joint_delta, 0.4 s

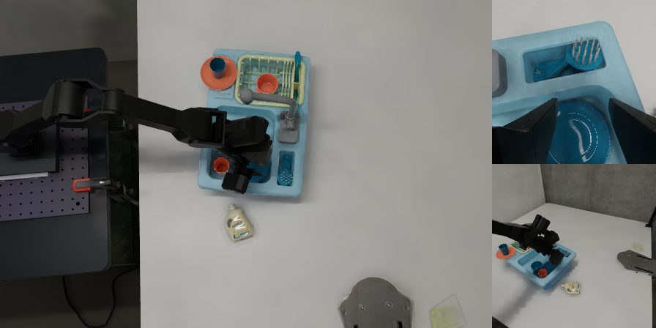R joints -7 139 97 -13 9 14, 571 -93 132, 55 -22 -81, -39 -92 -1, 42. Camera 519 -348 1207, 1 24 -97, 100 -8 -1

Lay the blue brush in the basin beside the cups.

R488543545606523545499
